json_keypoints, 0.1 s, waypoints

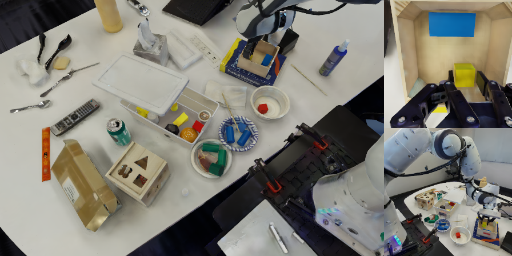R 583 -264 80, 0 0 -100, -39 92 0, 39. Camera 151 400 896, 35 -28 -89, -63 -78 0
{"arm": {"points": [583.7, -263.9, 200.1, 594.6, -291.7, 80.1, 571.7, -236.9, 80.1]}}

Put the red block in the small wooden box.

{"arm": {"points": [582.1, -263.6, 222.1, 592.7, -290.4, 101.9, 570.2, -236.0, 102.2]}}
